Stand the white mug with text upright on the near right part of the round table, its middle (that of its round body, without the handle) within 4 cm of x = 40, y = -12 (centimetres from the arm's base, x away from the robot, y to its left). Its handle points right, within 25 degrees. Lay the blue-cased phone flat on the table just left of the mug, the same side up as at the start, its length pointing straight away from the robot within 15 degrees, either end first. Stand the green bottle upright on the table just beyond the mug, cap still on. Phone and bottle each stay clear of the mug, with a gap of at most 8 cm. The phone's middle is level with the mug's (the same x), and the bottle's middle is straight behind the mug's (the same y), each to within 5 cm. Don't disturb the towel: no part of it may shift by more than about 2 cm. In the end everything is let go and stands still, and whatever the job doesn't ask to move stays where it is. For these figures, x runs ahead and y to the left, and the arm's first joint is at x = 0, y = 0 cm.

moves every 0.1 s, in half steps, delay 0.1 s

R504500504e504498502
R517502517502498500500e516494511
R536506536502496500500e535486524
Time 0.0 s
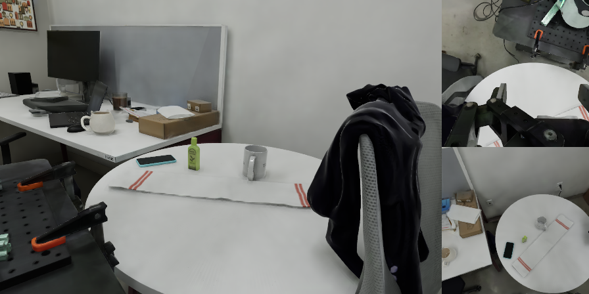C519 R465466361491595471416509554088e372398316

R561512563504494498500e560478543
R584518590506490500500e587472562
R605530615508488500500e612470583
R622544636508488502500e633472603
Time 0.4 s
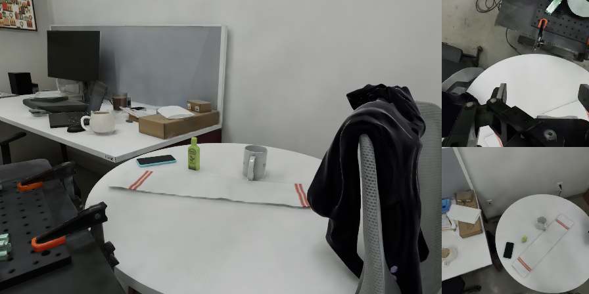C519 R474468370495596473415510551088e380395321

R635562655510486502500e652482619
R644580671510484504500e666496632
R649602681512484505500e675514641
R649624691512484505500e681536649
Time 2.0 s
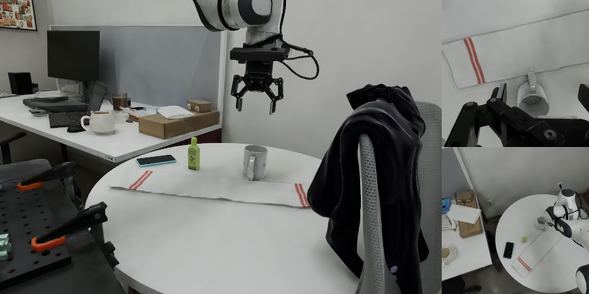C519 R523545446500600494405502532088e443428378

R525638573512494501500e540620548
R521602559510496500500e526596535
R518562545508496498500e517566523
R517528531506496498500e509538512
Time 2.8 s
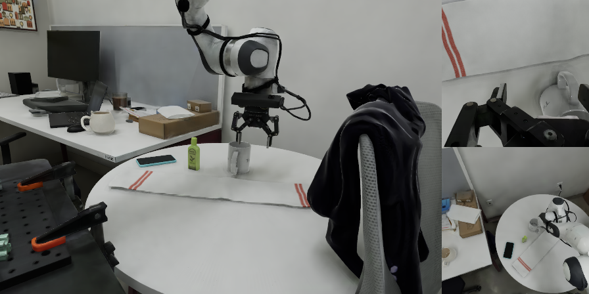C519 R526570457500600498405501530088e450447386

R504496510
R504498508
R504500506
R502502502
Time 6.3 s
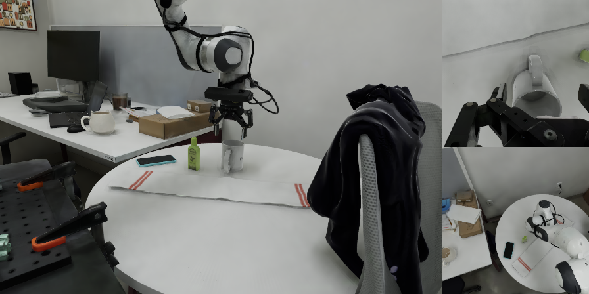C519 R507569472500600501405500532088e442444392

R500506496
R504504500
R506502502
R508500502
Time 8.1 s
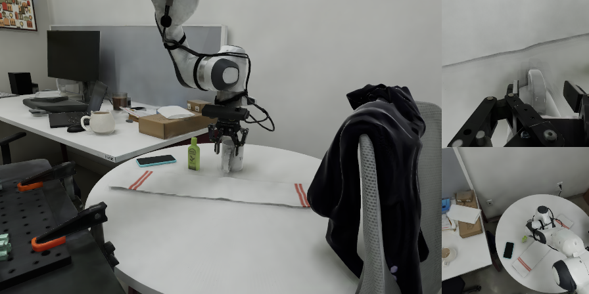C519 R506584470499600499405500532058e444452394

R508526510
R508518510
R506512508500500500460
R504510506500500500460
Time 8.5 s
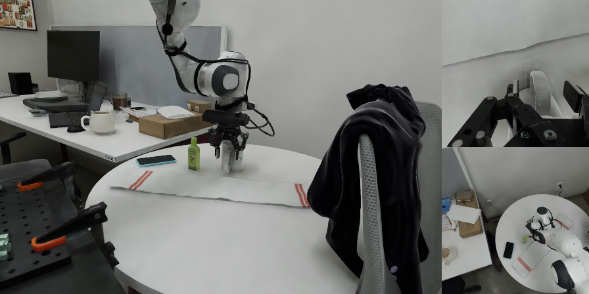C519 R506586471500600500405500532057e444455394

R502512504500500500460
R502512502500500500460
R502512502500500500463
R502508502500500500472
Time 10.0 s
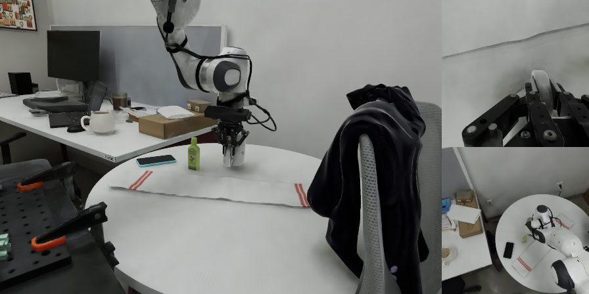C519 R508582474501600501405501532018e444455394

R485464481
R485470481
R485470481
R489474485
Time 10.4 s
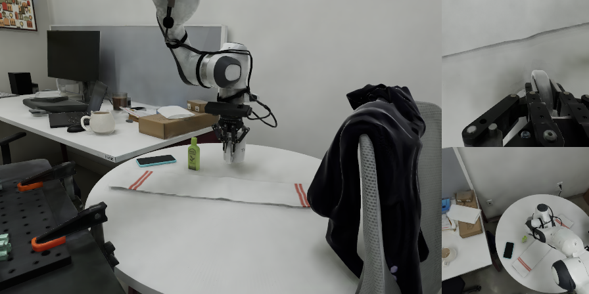C519 R508579473501600501405500532018e444452394

R491482488
R492492492
R496502496
R500508500
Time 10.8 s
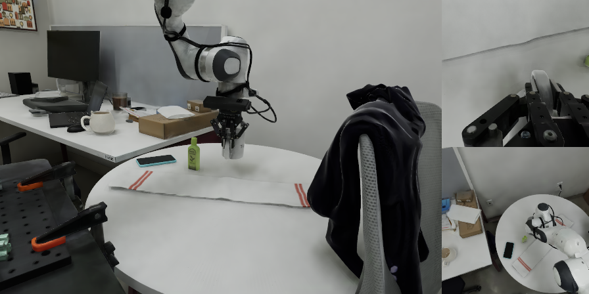C519 R506576471500600500405500532018e443448393

R502508504
R506506506
R506504508
R506504508
R506504508
R506504508
R506504508
R505492482502490500490
R504482458502478500490
R501478430502468500490
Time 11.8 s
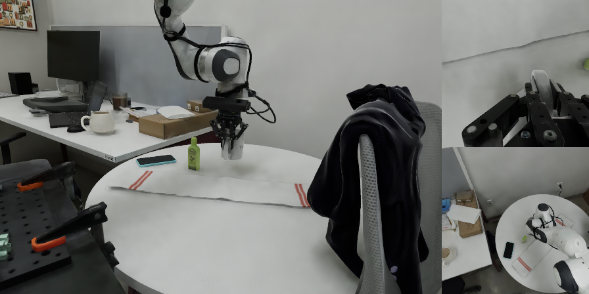C519 R506576470500600499405500531018e443447392

R493476406502462500490
R483474391502458502490
R473474389502458502490
R467474388502456504490
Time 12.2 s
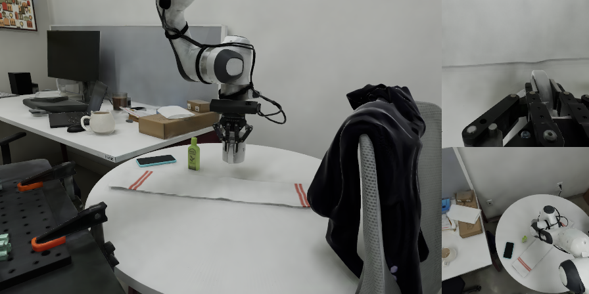C519 R509576460501600499401501515018e445442388

R465474390502456502490
R465476390502456502490
R467476392502456502490
R467476392502456502490
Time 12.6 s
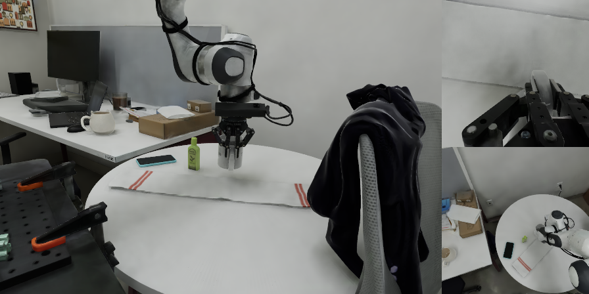C519 R508575445501600499400501496018e446434381

R467476394502458502490
R469476394502458502490
R469478396504458502490
R471478396504456502490
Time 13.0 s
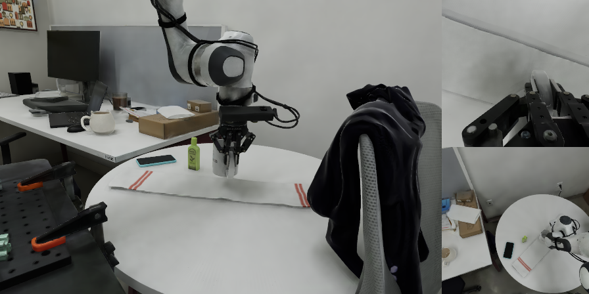C519 R507575430500600498403500477018e447428373

R471478398504456502490
R471478398504456500490
R471476400504456500490
R471476400504456500490
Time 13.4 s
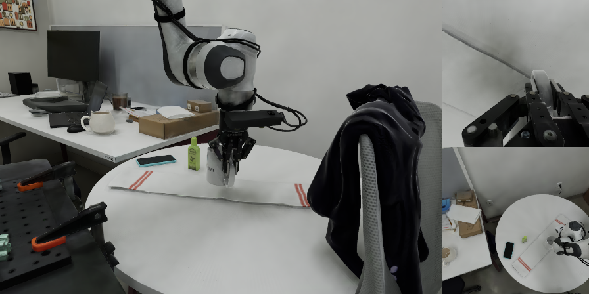C519 R506575416500600499409499458018e449424366

R473476403502456500490
R473476403502458500490
R475478405504458500490
R475478405504458500490
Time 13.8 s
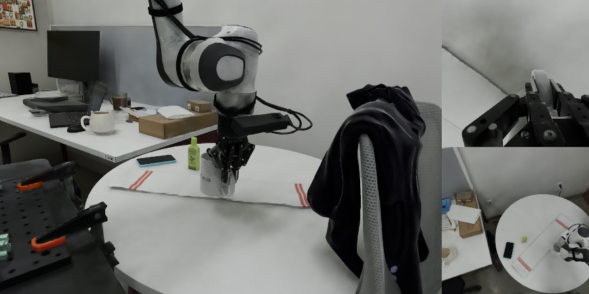C519 R505574401500600498419499442018e449420358

R475478405504460500490
R475480403504470500490
R475482405504480498490
R474488407502488498490
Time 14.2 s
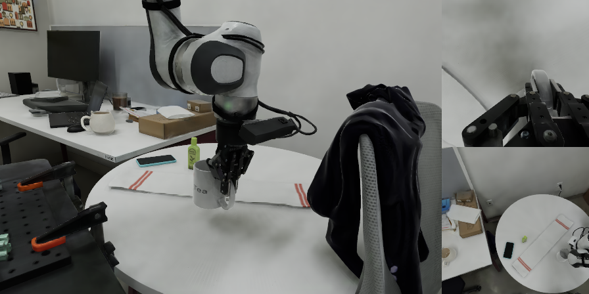C519 R504574386499600499429499430018e449417350

R474492409502492498490
R476500411502492498490
R480508411502494498490
R483504437502494498490
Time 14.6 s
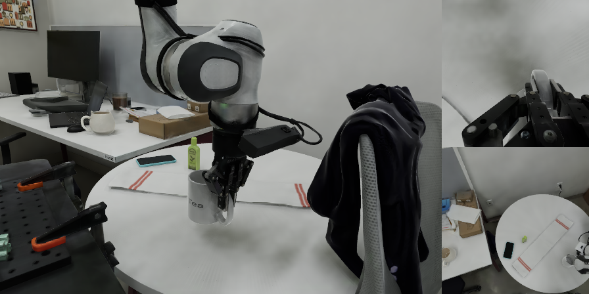C519 R503576371499600499430499428018e449416344

R484516449502494498490
R486524463502494498490
R485530469502494498490
R487536477504494500490
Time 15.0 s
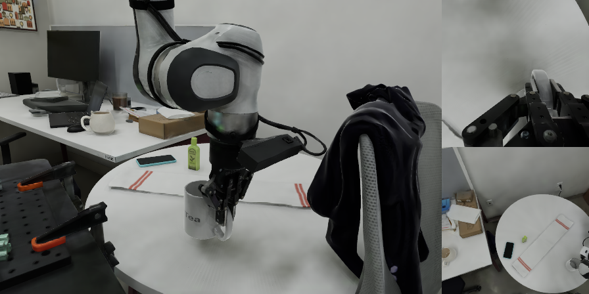C519 R502578364500600499430499428018e451416341

R489536483504494500490
R492532492504494500490
R496528496502494498490
R500524498502494498490
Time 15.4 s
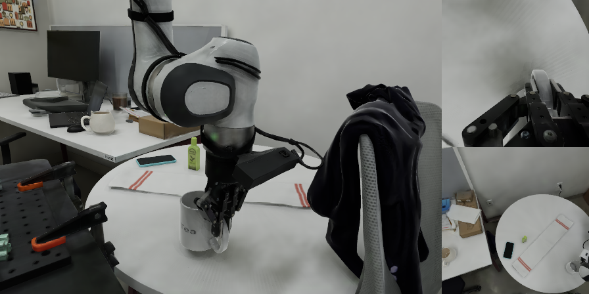C519 R500582362499600499430499428018e453419341

R504522500502494498490
R504520502
R506520504
R504518504
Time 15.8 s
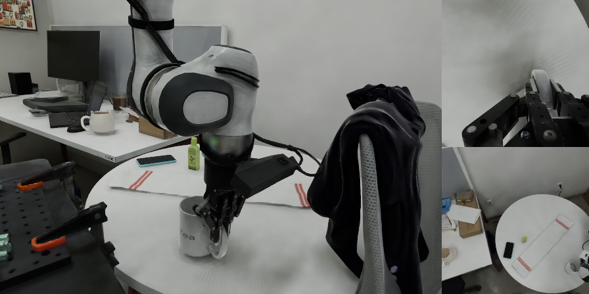C519 R500585361499600500430499428018e455422341

R504514504
R504510502
R504506502
R502504502
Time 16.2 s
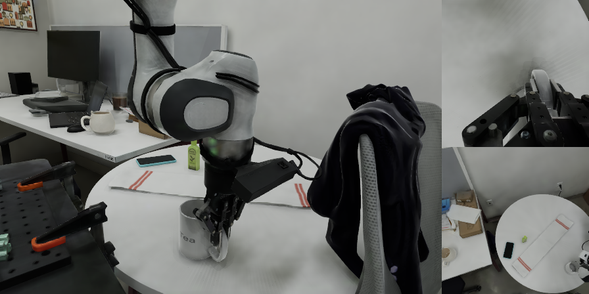C519 R500587361499600500431499428018e456423342

R502504502
R502504502
hold
hold
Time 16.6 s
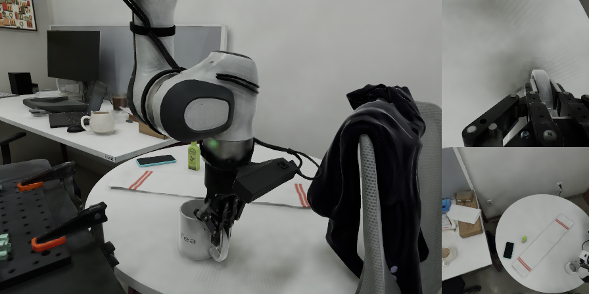C519 R500587362500600500431500427018e457423342

hold
hold
hold
hold
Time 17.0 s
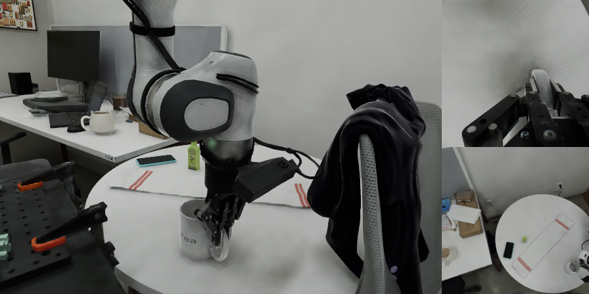C519 R501587362500600500432500426018e457423342

R498502500500500500536
R498502500500500500536
R498502500500500500536
R498500500500500502527
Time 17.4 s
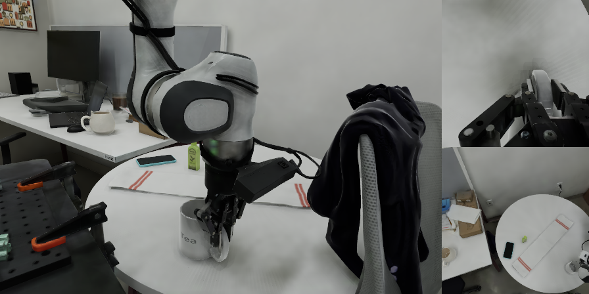C519 R501587362500600500432501426031e457423342

R498460500500500502519
R498420500500500500510
R494388506500508502500
R484364507498516504500
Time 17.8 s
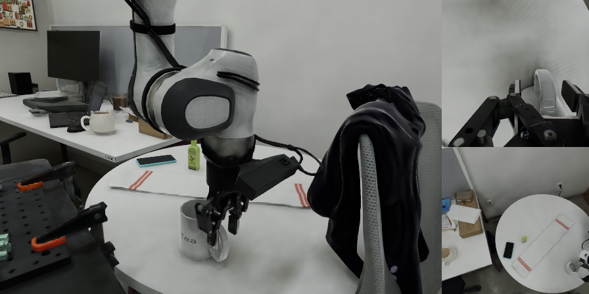C519 R502584363501600501432502426054e455421341

R463378526498530504500
R446400545496540504500
R431434563498548506500
R426458575498552506500
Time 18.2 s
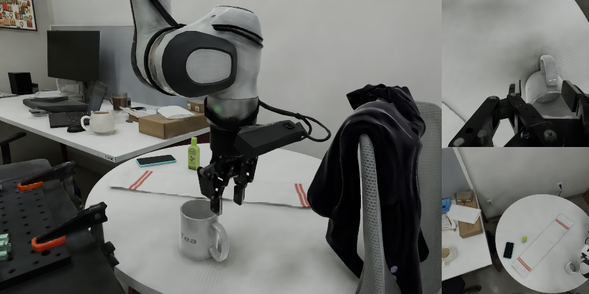C519 R501569369502600501422503437054e445412341

R428476581498554506534
R432484579498556506534
R438490575496556506532
R443492571496556504523
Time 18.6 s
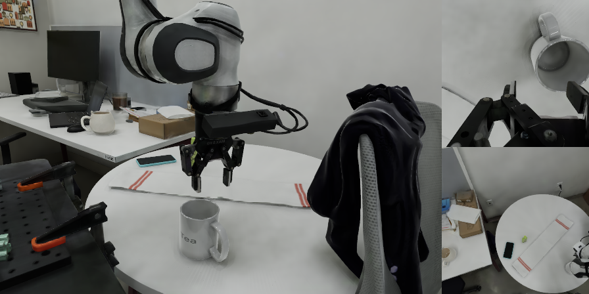C519 R493568384501600502409502458073e440409348

R447494570496556504515
R449496572498556504506
R450500574498556504500
R452502576498556504500
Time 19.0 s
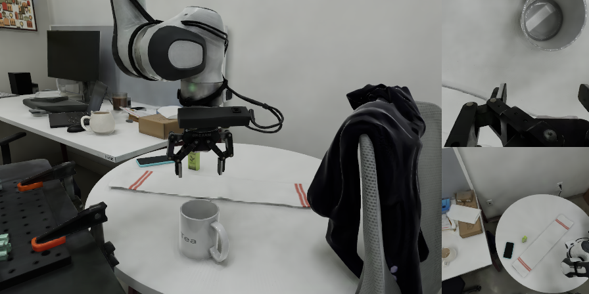C519 R487568394501600501402501479088e438409355

R456506578498556504500
R458508582498558504500
R460512582498558504500
R460514582498556504500
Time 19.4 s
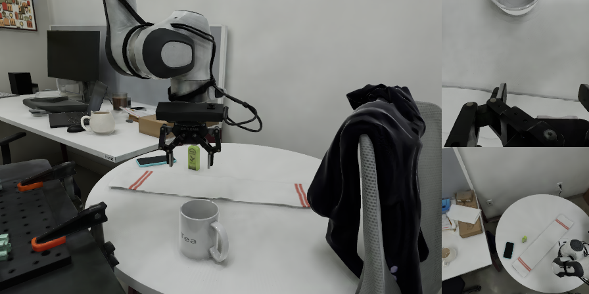C519 R480569407501600502400501504088e434410363

R460514582496556504500
R460514582496556504500
R460514582496556504500
R458514582496556506500
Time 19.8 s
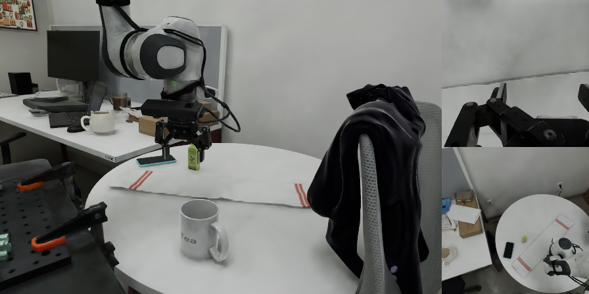C519 R474571420502600502404501529088e431413371

R458514582496556506500
R458514582496556506500
R460514582496556506500
R458514582496556506500
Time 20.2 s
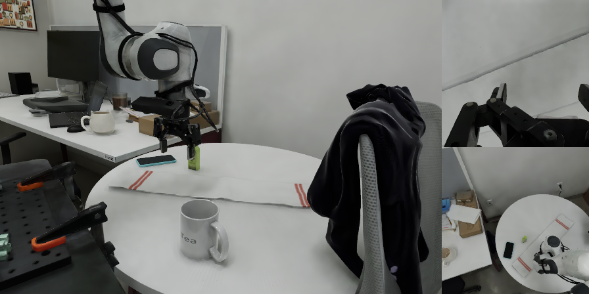C519 R468572435502600502416501555088e426416380

R458514582496556506500
R458516584496556506500
R456516584496556506500
R456516584496556506500
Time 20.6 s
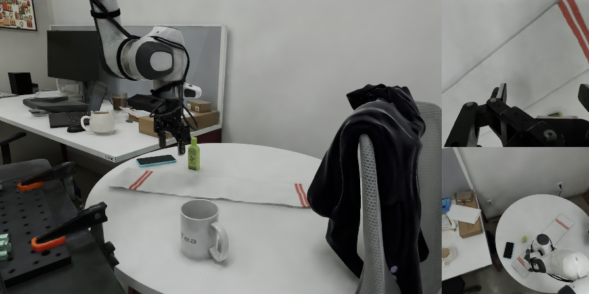C519 R462574448502600502433500574088e421420387

R456516584496550506500
R456516584496544506500
R456516584496530506500
R456516584494520506500
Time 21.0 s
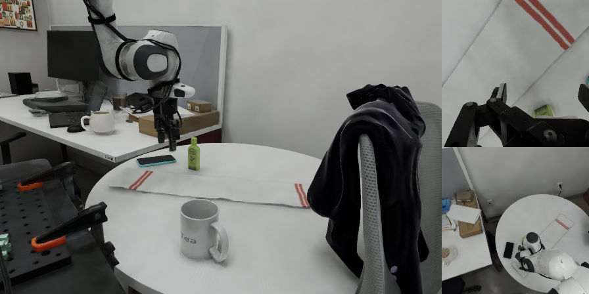C519 R457575459502600503447499585088e417424393

R456518584494514506500
R456518586494510506500
R456520586494508506500
R456522584494508506500
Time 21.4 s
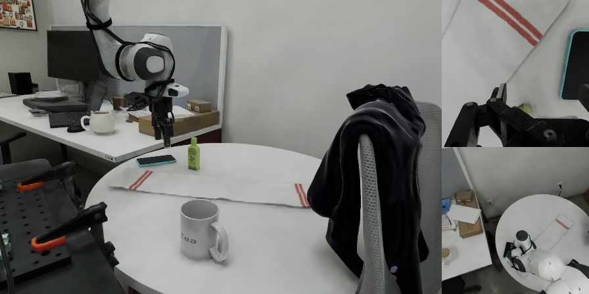C519 R451577472502600502450499587088e413429398

R467518560496508506500
R471520553496508506500
R474518545494508506500
R474516543494508506500
